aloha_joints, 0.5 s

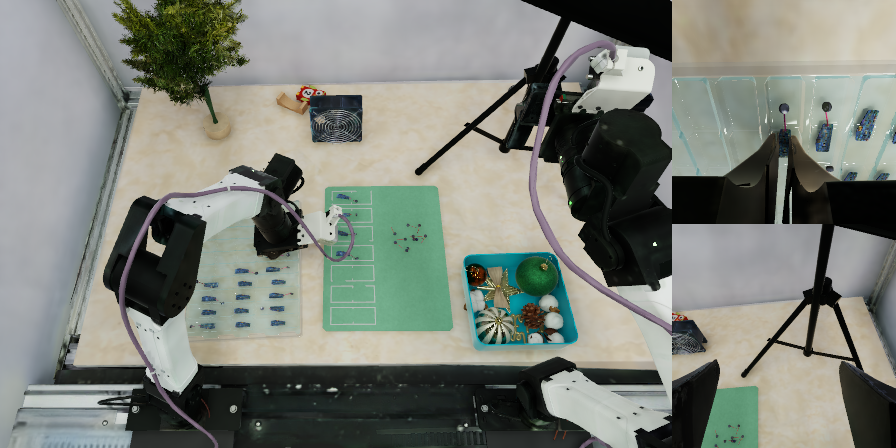R joints 21 56 78 -28 24 4, 315 -265 424, 99 -7 -11, -8 -100 -4, 86. L joints -26 107 69 -46 10 61, 303 162 20, 0 -20 -98, -100 -4 1, 9. Camera -155 16 959, 49 2 -87, 0 -100 -2
[-0.448, 1.875, 1.202, -0.798, 0.175, 1.070, 0.11, 0.358, 0.981, 1.363, -0.481, 0.425, 0.075, 1.00]

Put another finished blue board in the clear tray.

[-0.445, 1.875, 1.196, -0.796, 0.175, 1.072, 0.29, 0.358, 0.981, 1.363, -0.481, 0.425, 0.075, 1.00]
